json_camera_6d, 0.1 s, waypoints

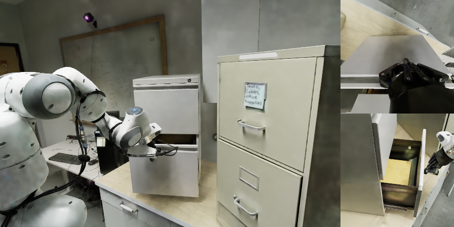R -98 239 1037, 15 73 67, -97 -1 23, 0. Camera 739, -5 -97 -23
{"arm": {"position": [-0.098, 0.239, 1.037], "rotation": [-0.176, 0.683, -0.709, -0.974, -0.014, 0.228], "gripper": 0.000}}

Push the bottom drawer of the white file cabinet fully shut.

{"arm": {"position": [-0.088, 0.225, 1.096], "rotation": [-0.194, 0.655, -0.731, -0.968, -0.008, 0.250], "gripper": 0.000}}
